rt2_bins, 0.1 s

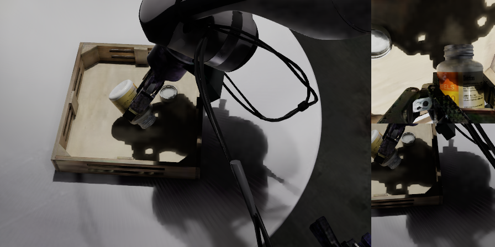R 664 81 60, 12 57 -81, -67 65 36, 55. Camera 160 278 806, 47 -30 -83, -54 -84 0

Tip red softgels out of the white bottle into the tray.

0 127 129 128 122 123 138 212
